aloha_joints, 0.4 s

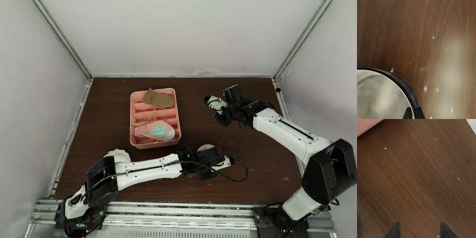R joints 29 105 79 -32 0 -29, 411 -177 133, 48 26 -84, 77 -58 26, 45. L joints -71 134 109 -35 1 10, 181 -143 65, 14 -48 -86, -98 -17 -7, 6. Camera 2 -19 820, 48 3 -88, 2 -100 -2
[-1.241, 2.333, 1.896, -0.609, 0.019, 0.175, 0.06, 0.502, 1.828, 1.386, -0.552, -0.002, -0.500, 0.48]

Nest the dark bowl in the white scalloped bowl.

[-1.241, 2.302, 2.000, -0.728, 0.018, 0.176, 0.00, 0.502, 1.828, 1.386, -0.552, -0.002, -0.500, 0.48]
